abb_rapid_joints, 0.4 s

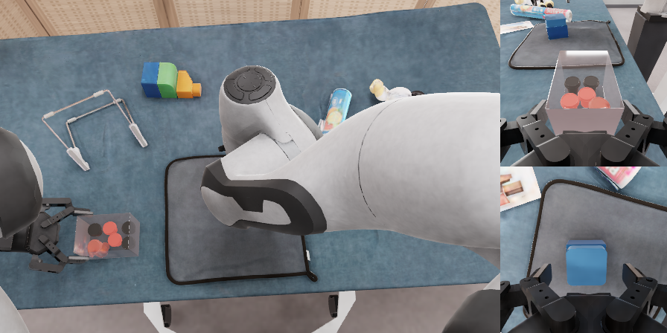R joints 6 12 22 -138 -7 148 62, 431 -13 99, -2 0 -100, -96 -28 2, 85. L joints -7 37 45 -134 -62 90 132, 338 324 54, 0 -87 -49, -100 0 0, 85. Camera 140 1 872, 38 -2 -93, -5 -100 0
T_ROB_R: MoveAbsJ [5.6,11.8,22.5,-138.2,-7.0,148.0,62.2], vmax, fine, tool0;
T_ROB_R: g_MoveTo 84.9;
T_ROB_L: MoveAbsJ [-7.3,36.8,44.6,-134.4,-62.1,89.6,132.0], vmax, fine, tool0;
T_ROB_L: g_MoveTo 84.7;

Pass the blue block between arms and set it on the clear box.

T_ROB_R: MoveAbsJ [9.7,21.2,16.8,-137.1,-15.1,156.7,68.0], vmax, fine, tool0;
T_ROB_R: g_MoveTo 85.0;
T_ROB_L: MoveAbsJ [-11.5,28.8,51.2,-136.4,-57.0,88.1,127.1], vmax, fine, tool0;
T_ROB_L: g_MoveTo 85.0;
